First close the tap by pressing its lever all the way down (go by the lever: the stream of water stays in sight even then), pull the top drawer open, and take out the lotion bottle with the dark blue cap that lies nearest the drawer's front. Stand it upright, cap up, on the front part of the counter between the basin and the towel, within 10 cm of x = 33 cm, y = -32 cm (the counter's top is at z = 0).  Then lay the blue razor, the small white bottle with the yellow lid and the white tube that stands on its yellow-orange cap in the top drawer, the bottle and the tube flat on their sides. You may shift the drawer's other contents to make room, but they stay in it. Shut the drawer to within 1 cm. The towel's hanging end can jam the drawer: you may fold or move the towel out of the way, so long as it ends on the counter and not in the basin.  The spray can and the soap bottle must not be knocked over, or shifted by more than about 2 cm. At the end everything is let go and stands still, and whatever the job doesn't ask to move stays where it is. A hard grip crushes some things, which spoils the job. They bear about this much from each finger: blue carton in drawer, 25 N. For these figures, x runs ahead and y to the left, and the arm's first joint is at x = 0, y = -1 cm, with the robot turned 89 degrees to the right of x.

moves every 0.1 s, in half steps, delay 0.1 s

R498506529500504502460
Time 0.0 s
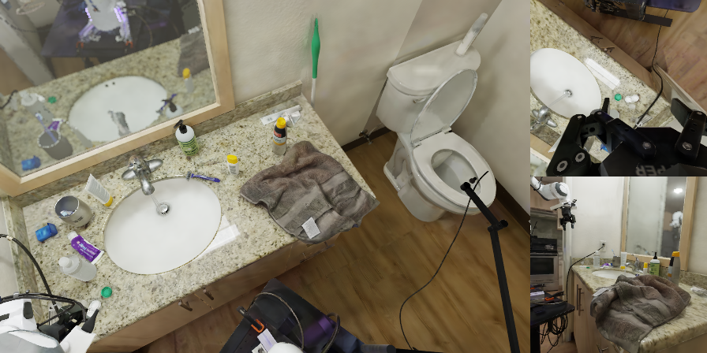C563 R398711255505599514456515412088e510640212

R495510559500508504460
R493516588501512506460
R494514577500510504460
R494516581500508504460
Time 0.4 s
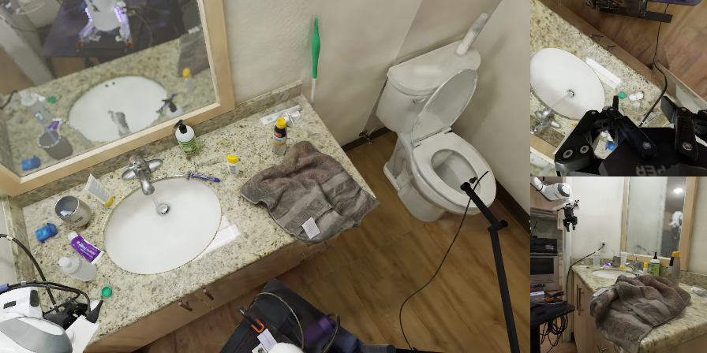C563 R398712262503599514452514414059e509640214

R491514586500508504460
R490514596503508506462
R490508578502506504472
R488508582502506504482
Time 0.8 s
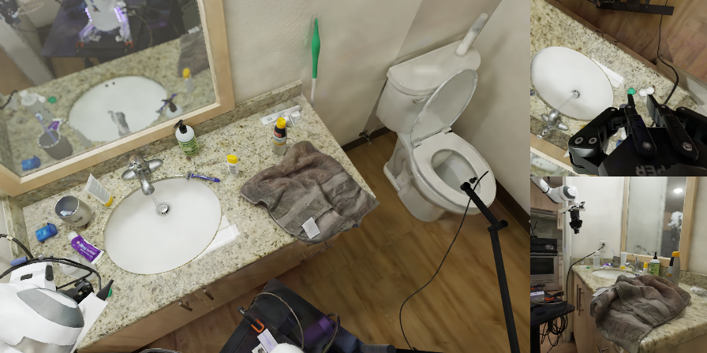C563 R398716275502599513446512417015e505640217

R487506586503508506492
R486508598503508506500
R488504580502506504500
R486506584502506504500
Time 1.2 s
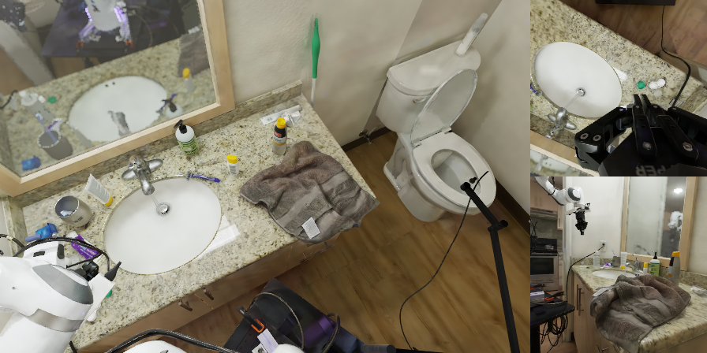C563 R397718284500599513442511419007e502639220

R485506589503508506500
R484508601503510506500
R488506582502506504500
R486508584502506504500
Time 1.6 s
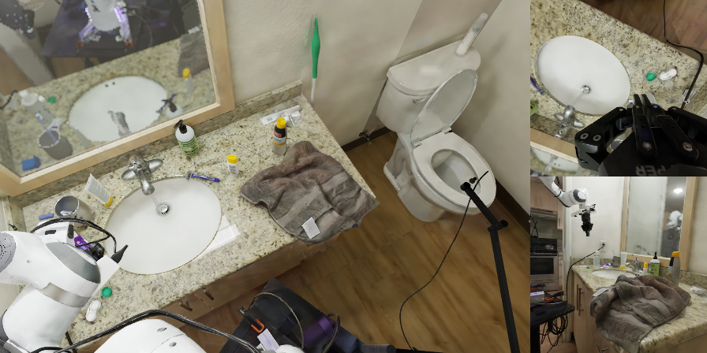C563 R396720297498599513436509423007e498640224

R485508589502508504500
R484508601505508505500
R488506584502506504500
R489508586502506504500
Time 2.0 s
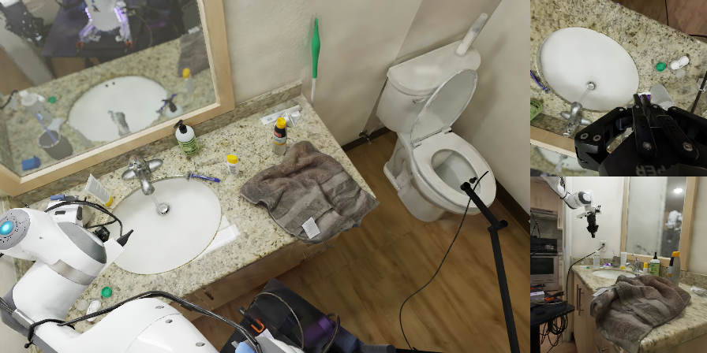C563 R395722307496599514433508426007e494640229

R487508590502508504500
R484508601505510505500
R486506582502506504500
R487508586502508504500
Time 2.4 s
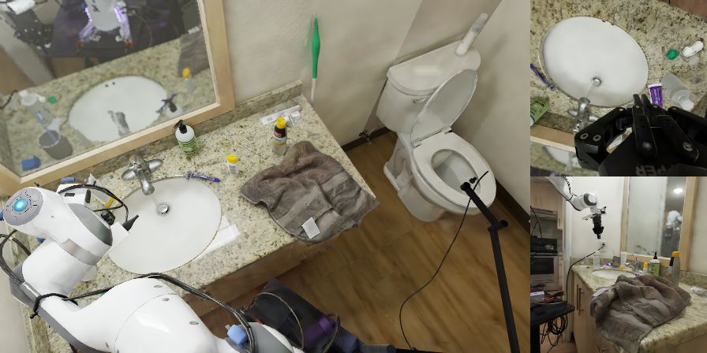C563 R394724320495599515428506431007e490641234

R485508591502508504500
R485508603503510506500
R486506582502508504500
R485508587503508506500
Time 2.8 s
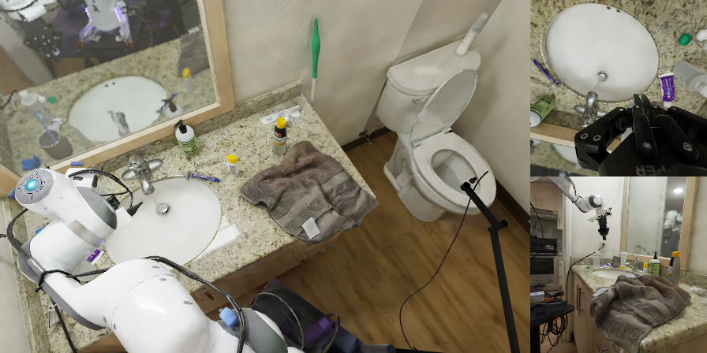C563 R394726330494599516425506434007e486643239

R483510589503508506500
R482510599503510508500
R484508581501508506500
R482510585501510506500
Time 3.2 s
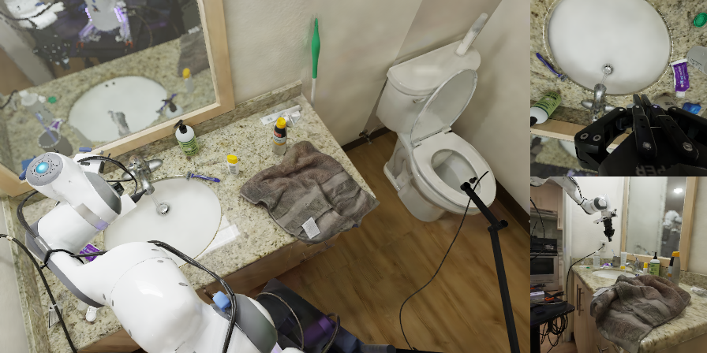C563 R393728343493598518421506438007e481646246

R481510589501510506500
R478510599501512508500
R480508581501510508500
R480510585501510508500
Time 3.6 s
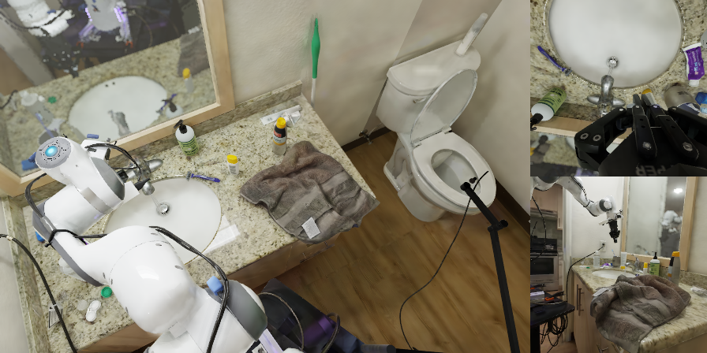C563 R392730353492598519419505442007e477649252

R479510589503510508500
R480510599503512508500
R482506583501510508500
R481510587501512508500
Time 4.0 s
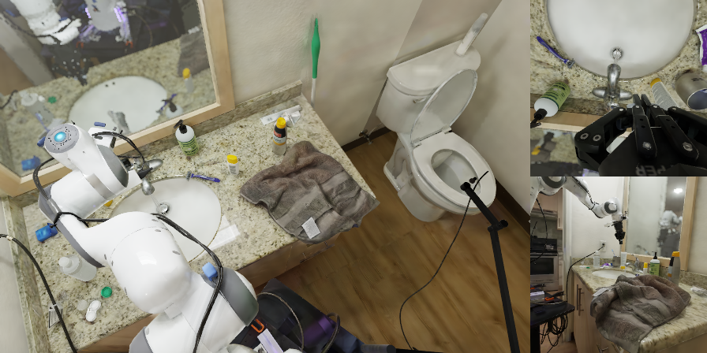C563 R391732365491597521416503446007e473655259

R481510591501512508500
R480510601503514508500
R484508581501512506500
R483522577500510504500
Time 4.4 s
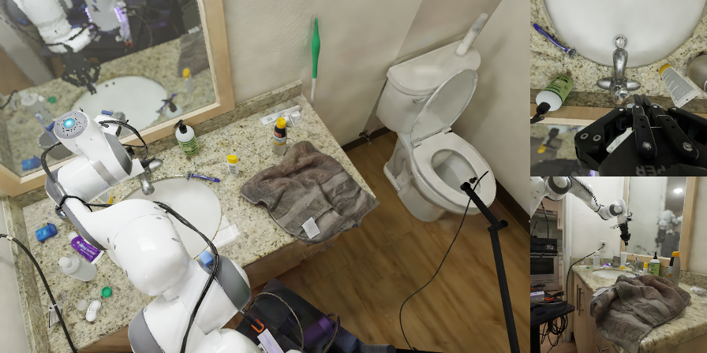C563 R390734378489597523413502451007e469661267

R483534575499508504500
R486534564499506504500
R488548550498506502500
R490556535
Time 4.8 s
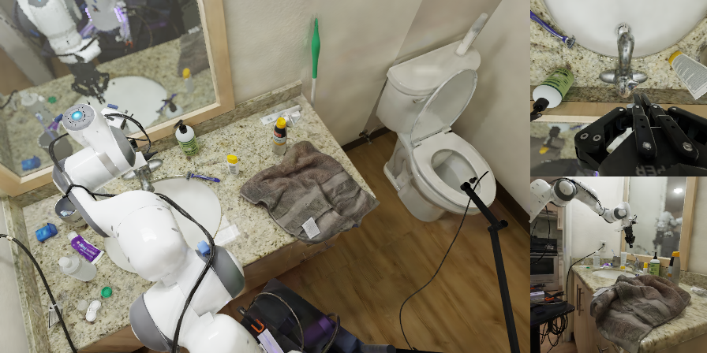C563 R389740386489597523412501453007e466668273

R492548519
R494536513
R497522506
R498516502
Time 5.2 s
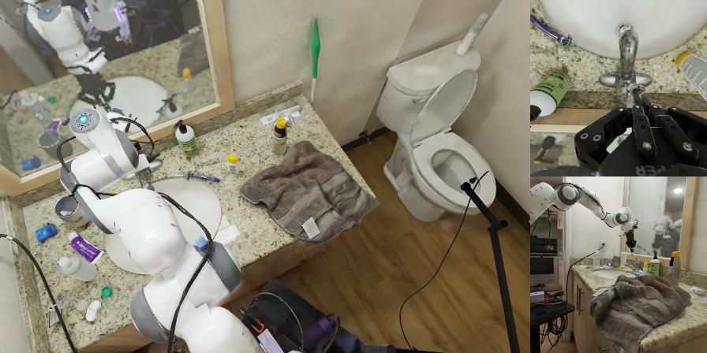C563 R388748387490597523412501453007e465672275

R502516498
R503520496
R505524491
R507524489
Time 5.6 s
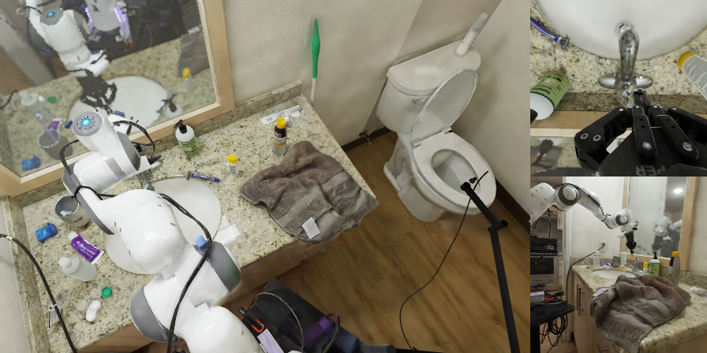C563 R388751388489597523412501453007e464672275

R508526487
R510530483
R512532480
R511530478
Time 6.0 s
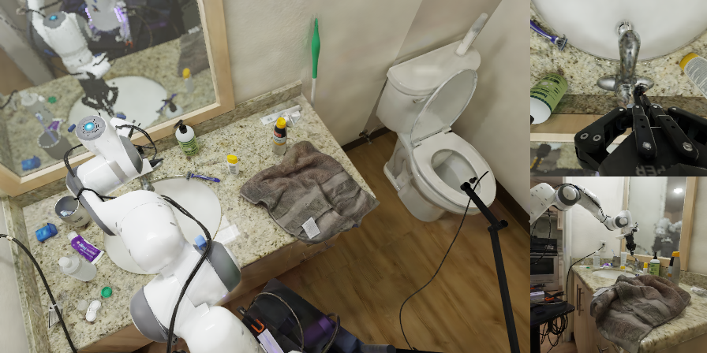C563 R389754387489596524412501453007e464672275

R511530478
R511526478
R509522479
R508520481
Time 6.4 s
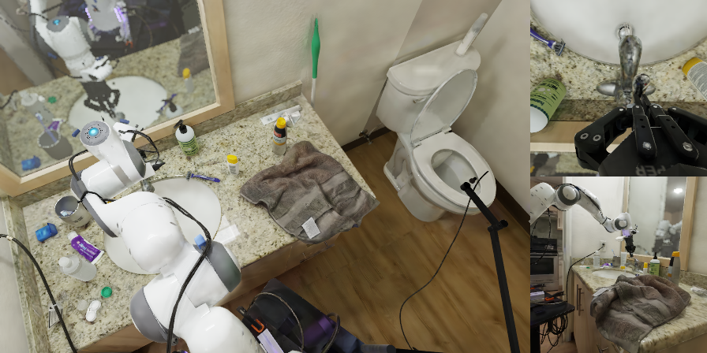C563 R389758386489597523411501453007e465672275

R508522481
R508526481
R509532479
R509532479
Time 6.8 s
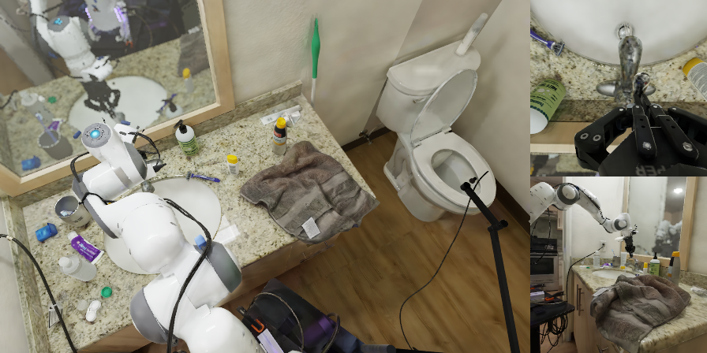C563 R389758386488596525412501453007e465671275

R509532479
R509532479
R509532479
R509532479
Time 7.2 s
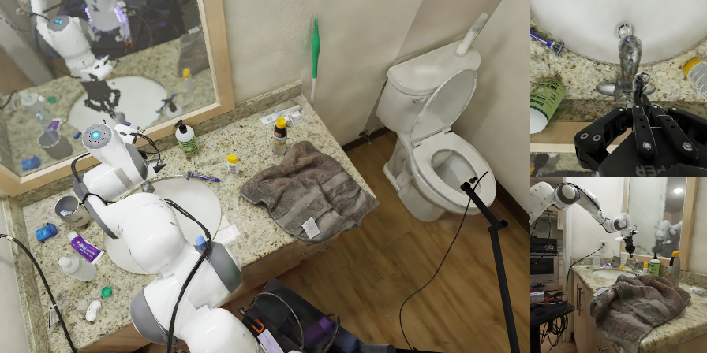C563 R389758386487596525412501453007e465670274

R509532479
R509532479
R509532479
R511492476
R513454474
R533424474496514500500
R553396475498526502500
R582410480500536502500
R602436481500542502500
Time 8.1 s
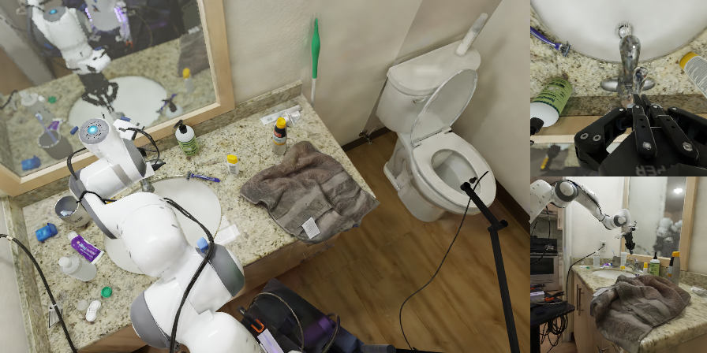C563 R393747386488596527408499462007e468666271

R596466480500536502500
R598482480502538500493
R598488482504540501493
R587488483506536501495
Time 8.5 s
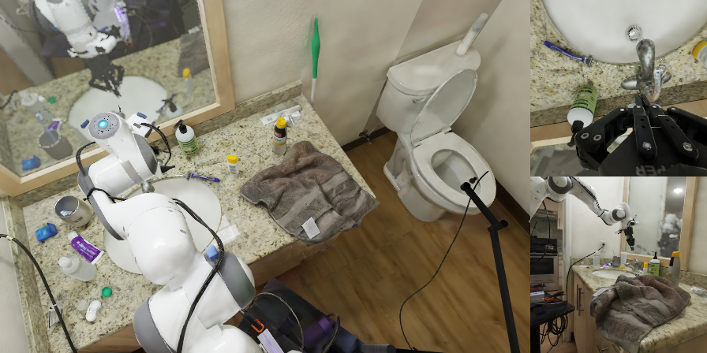C563 R405743386492596528402498478002e472660267

R591486485506536501500
R597484486506538501500
R587484487506536501500
R589484487508536501500
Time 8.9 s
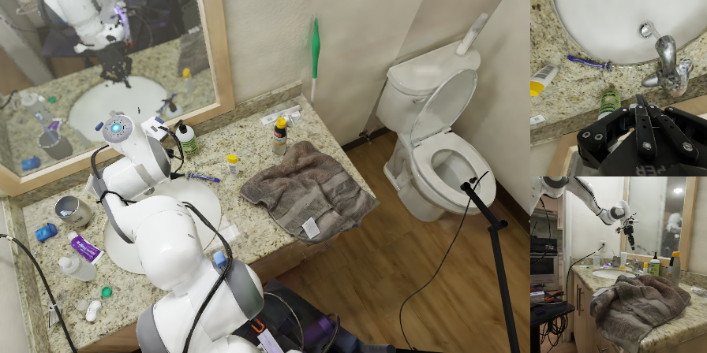C563 R418742386497595531400498497000e475656263

R593486486508538501500
R583488486508534501500
R587488487508536501500
R591488489508538503500
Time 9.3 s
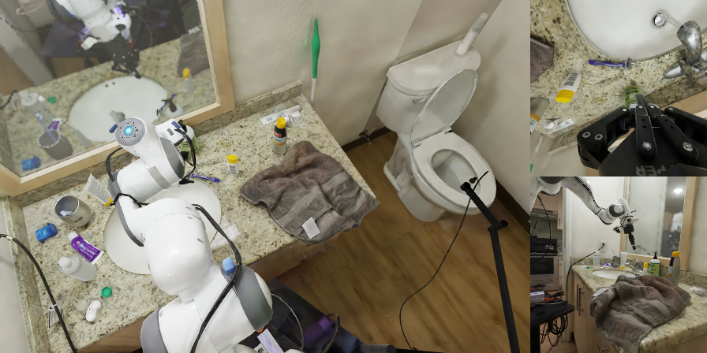C563 R431741387503594534401498515000e479653260

R581490488506534501500
R585490487508536501500
R589490489508538501500
R579492488508534501500
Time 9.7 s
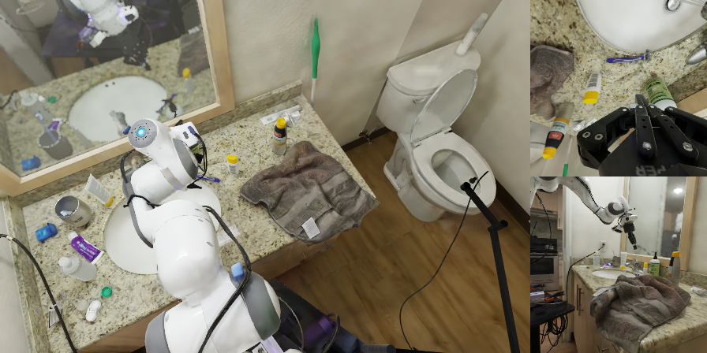C563 R445740387511593536407497536000e482650258

R583492490508536501500
R588492491508538501500
R577494490508534501500
R581494490506536499500
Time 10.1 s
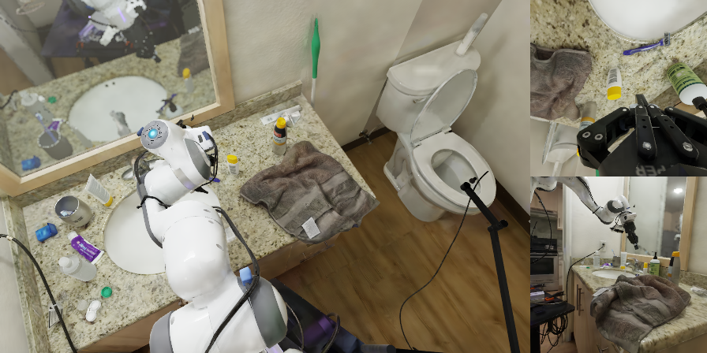C563 R458740388518591536415496552000e484649257

R585494489508538499500
R577494490506534499500
R583494488506536497500
R581494486504536498500
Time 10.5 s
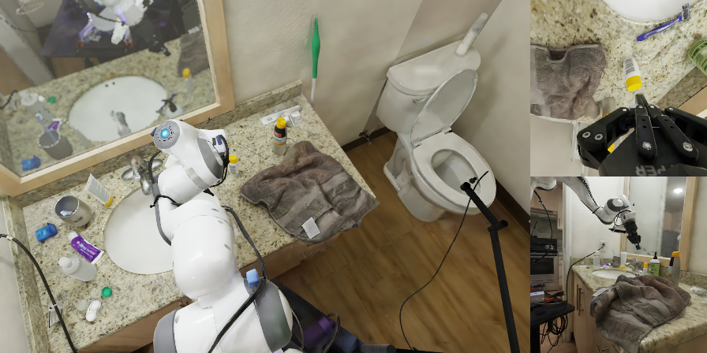C563 R470741389525590536425494566000e486649256

R579494486504534498500
R555492485502524498500
R547492486502520498500
R543492487502520498500
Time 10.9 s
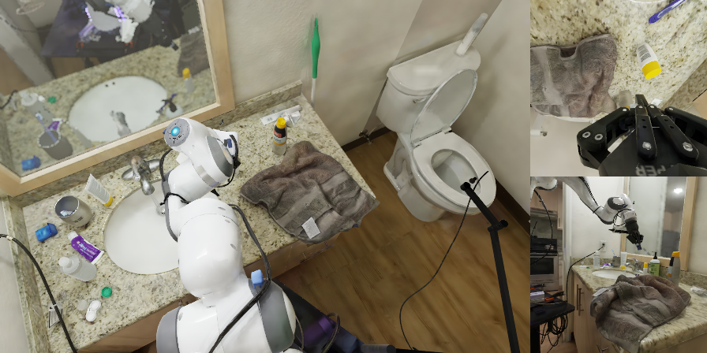C563 R479741389530589534435493576000e487648257

R543494489502518498500
R539494489502516498500
R535494490500514498500
R531494490500514498500
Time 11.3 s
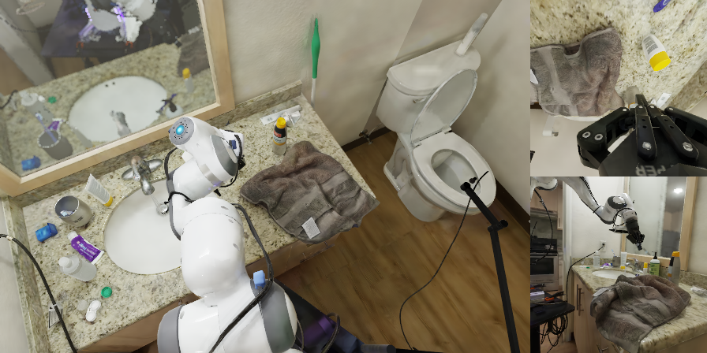C563 R483741389533589533441493580000e487648257

R529494490500512496500
R529494492501512496500
R530494494501512496500
R524494495500508498500
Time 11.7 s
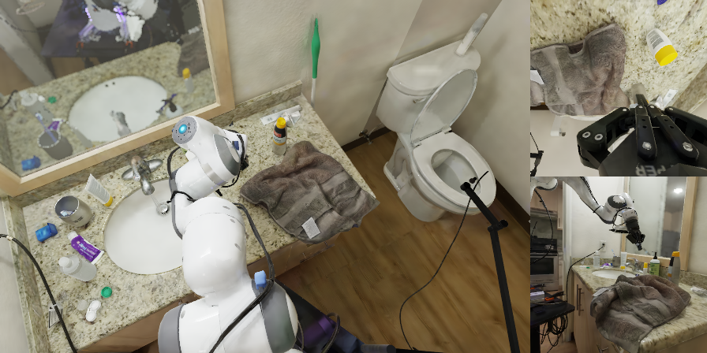C563 R487741389535588531445492583000e488648257

R517496494500506498500
R511496495
R509496495
R509496495
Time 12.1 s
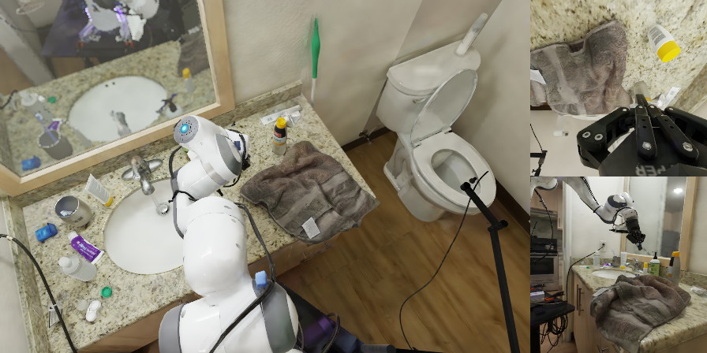C563 R488741389535588531446492584000e488648257

R509496495
R507496495
R506494497
R504494498
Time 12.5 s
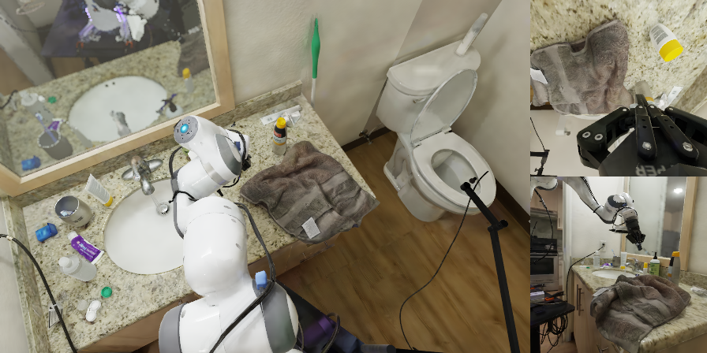C563 R489741388537588530447493585000e488648257

R502494498
R502496498
R500496498
hold
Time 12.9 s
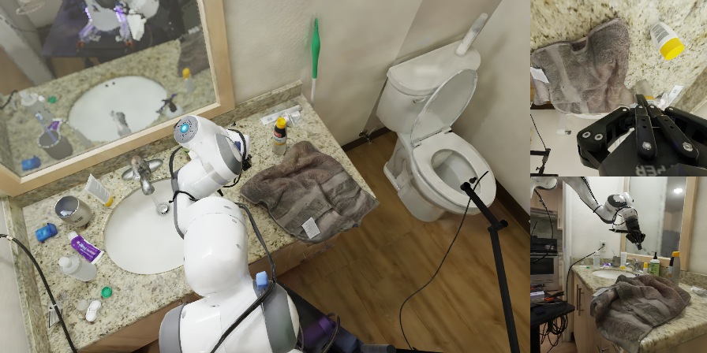C563 R489740388537588530448493585000e488648257

hold
hold
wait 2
R486526486497500506500
R474550471496502515500
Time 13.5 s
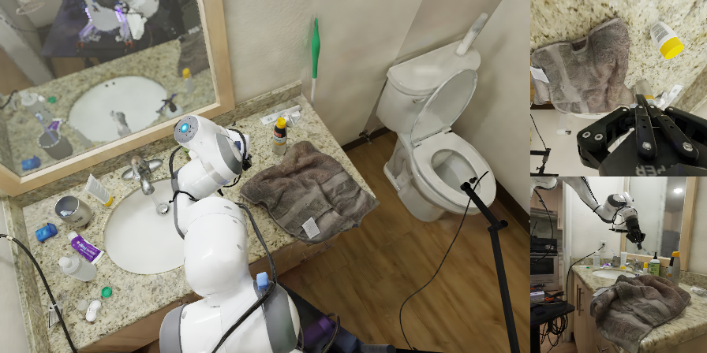C563 R489740388537588530448493585000e488648256

R465564460494502519500
R454576455495502525500
R452578454496502529500
R454572455496502529500
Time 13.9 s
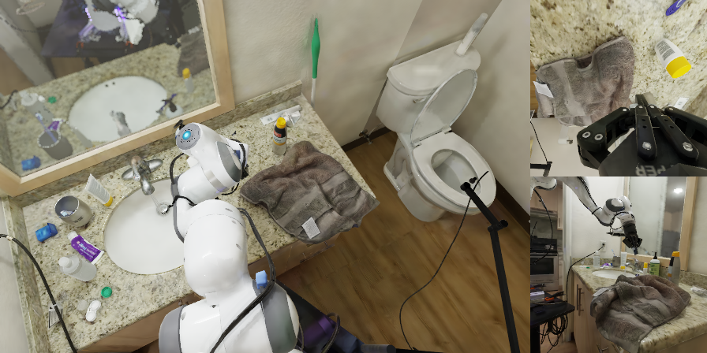C563 R484750382530592526449493586000e488648256

R456572455496502529500
R456572455496500531500
R458568457496498529500
R461572459496498529500
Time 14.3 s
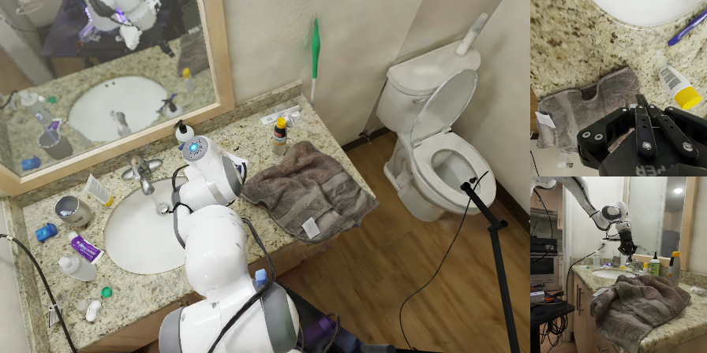C563 R478762375520596522452490587000e488648256

R463574460498498529500
R472562469499498524500
R481566478499498522500
R488572487499500522500
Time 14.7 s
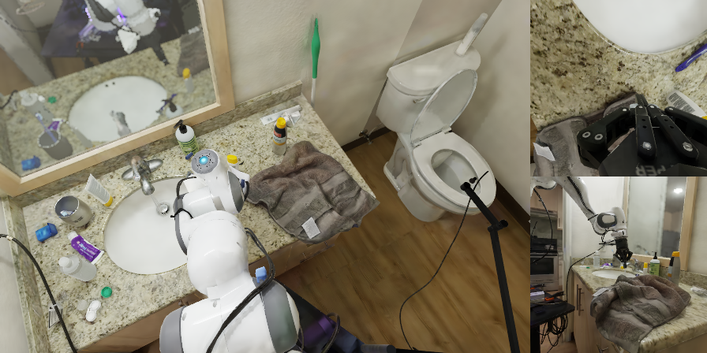C563 R474770369510598520453487587000e488648257

R494576499499500520500
R501580506500500516500
R510576513501498510500
R516572518503498506500
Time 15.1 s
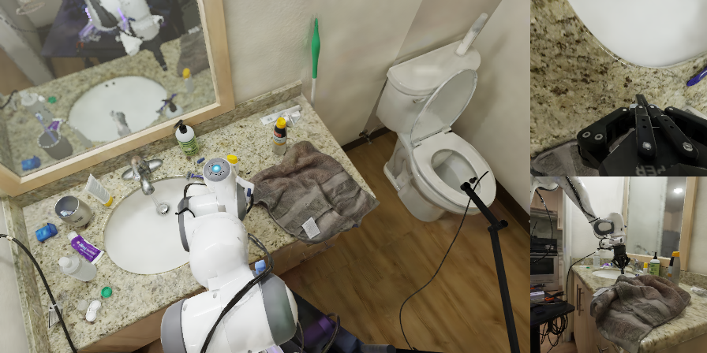C563 R472781366500599517455485588000e488650261

R528552527
R538534533
R545516539
R548506544
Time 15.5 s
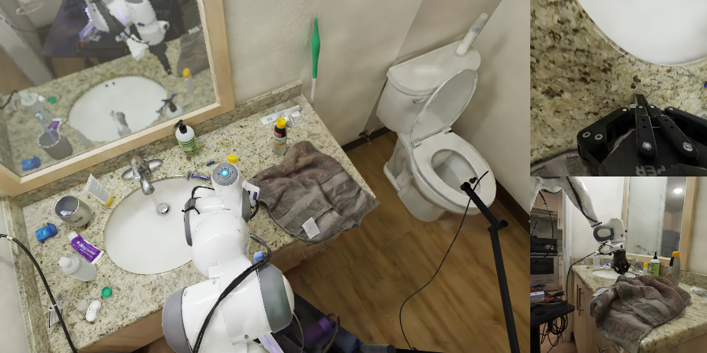C563 R477787367500599517454485588000e487653265

R544504545
R539508541
R535510538
R531512534
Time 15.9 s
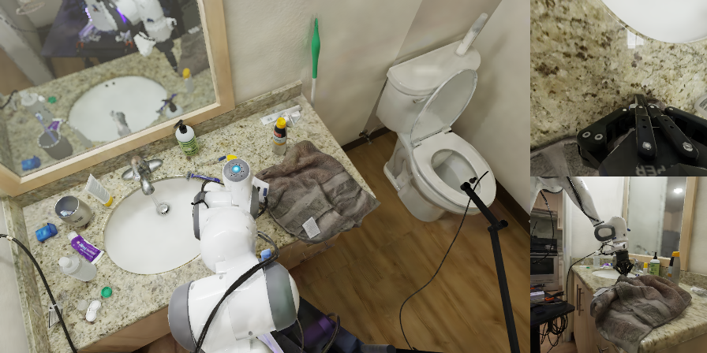C563 R483786371499598518454484588000e489653266

R528512533
R522512528
R519510526
R519510526
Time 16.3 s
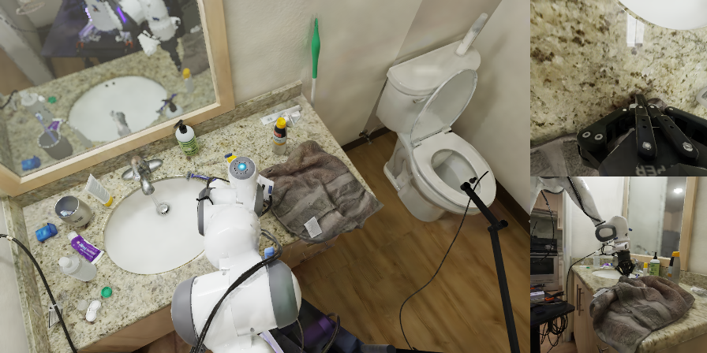C563 R486786373499598518454483587000e490654268

R521510526
R523510525
R519510524
R515510520
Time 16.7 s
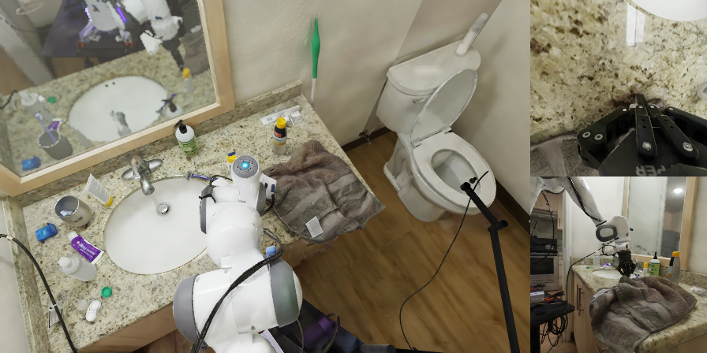C563 R489786374500598519454483587000e490654268

R508510519
R506510517
R506510515
R506510515
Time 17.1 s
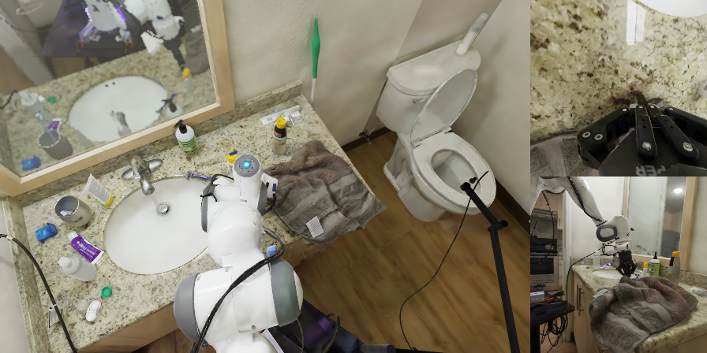C563 R489787375499598519454483587000e491655269

R506508515
R503508512
R503504508
hold
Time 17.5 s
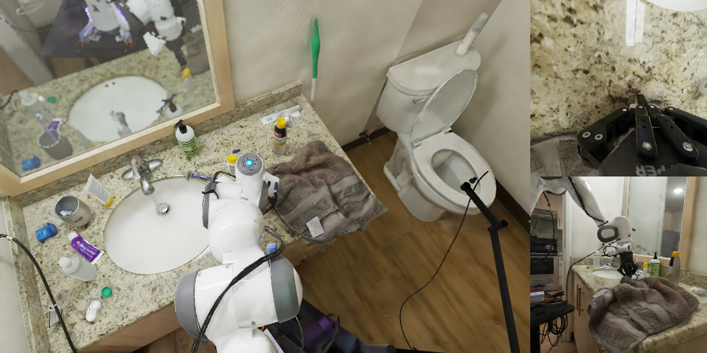C563 R490788377499598518454483587000e490656270

hold
hold
hold
hold
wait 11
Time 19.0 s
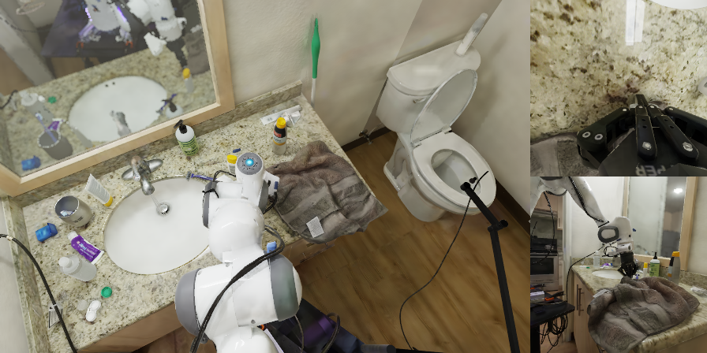C563 R490788377499598519454483587000e490656270

hold
R500502496
R500502496
R491466479
R483432462
R499408432500498514500
R521400407499498526500
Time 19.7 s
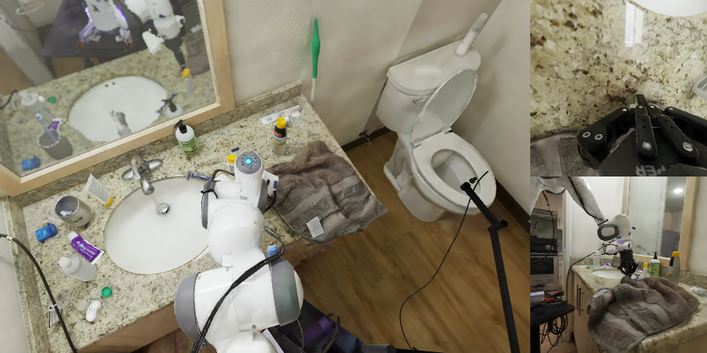C563 R488783376497598519454482587000e492654267

R545418396500496530500
R559438396500494530500
R558456400502494528500
R539474425502494520500
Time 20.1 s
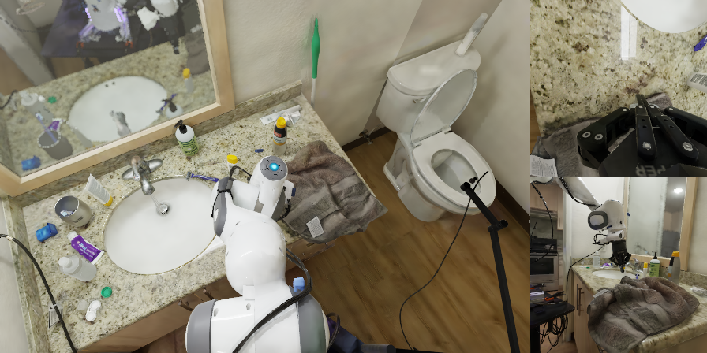C563 R495771364482597518456476586000e500645254

R535478429502494520500
R538476431504494520500
R549472425505496522500
R545476440504498516500
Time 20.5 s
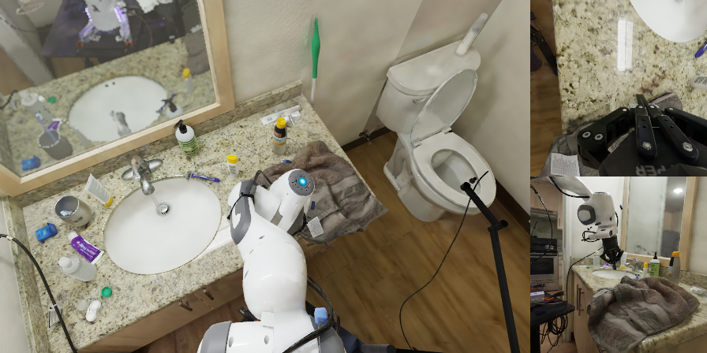C563 R500767353471594519456470584000e505642244

R546474436504498516500
R546472434506496515500
R551470427506496517500
R543476440506498513500
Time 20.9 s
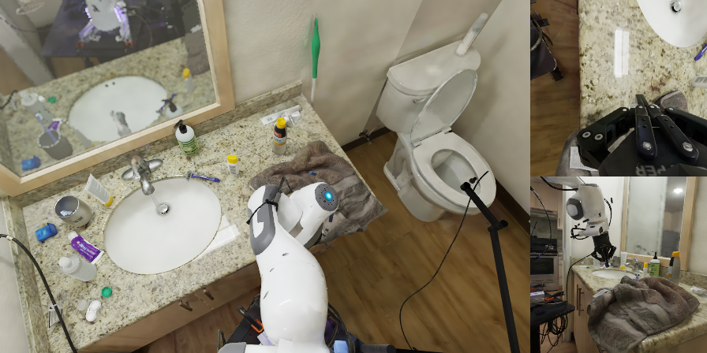C563 R508763343462590520456464582000e509640234

R545474438508498513500
R546472436510498515500
R552470429510498515500
R545476442508500513500
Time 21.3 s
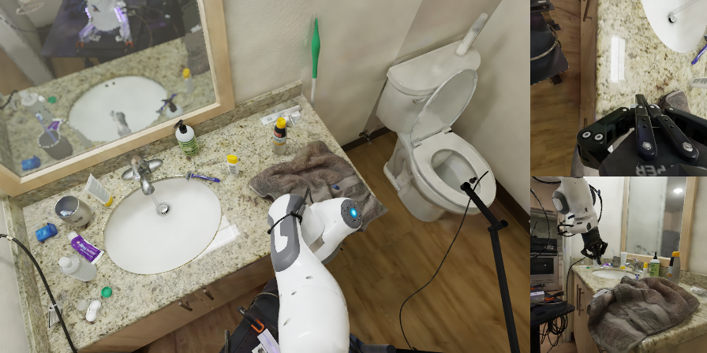C563 R515759334455587522457457580000e513640224

R549476441509500511500
R555480441509500509500
R566480433511500509500
R558486444507500505500
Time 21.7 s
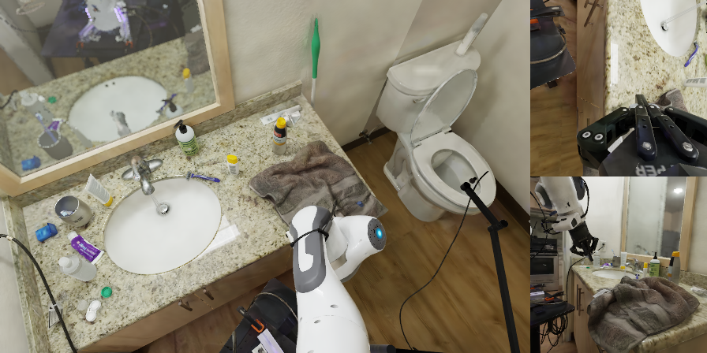C563 R522755326449582527460450577000e515640215

R566492451509500505500
R575498456509500505500
R589504457511500505500
R576506464506500503500
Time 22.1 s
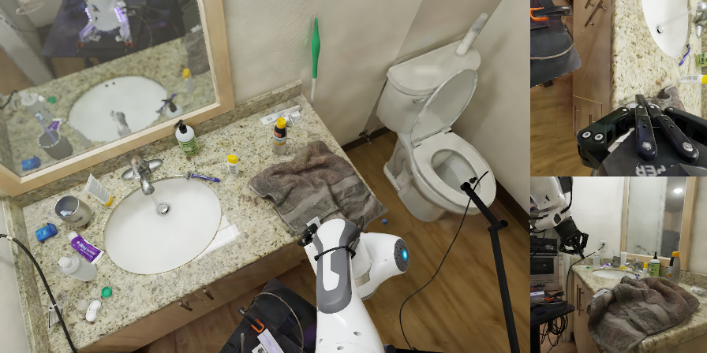C563 R530753321446578531462444574000e516641209

R582512478508502501500
R590516493508502501500
R603524499510504501500
R589526505506504501500
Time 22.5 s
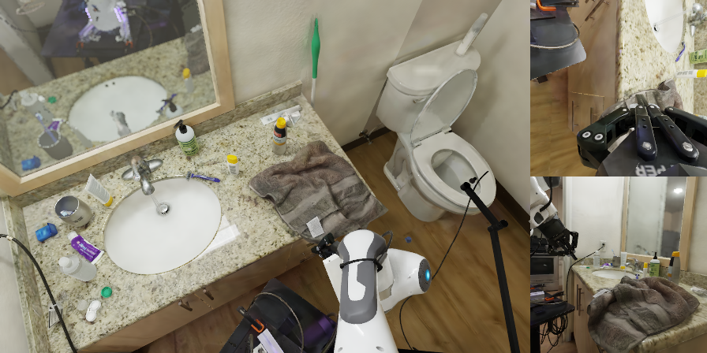C563 R540753316444574537464438569000e518642209

R591536515506504499500
R594544525506504499500
R605550531508504497500
R592548525503504496500
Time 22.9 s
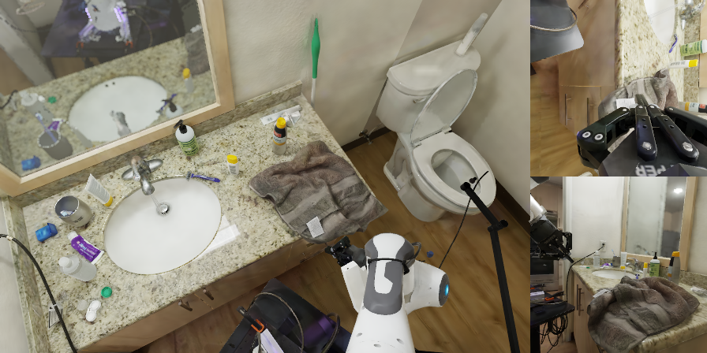C563 R550755318442568545468430564000e520641217

R594558525503506494500
R596562528505506493500
R602570529507508493500
R591564521503506492500
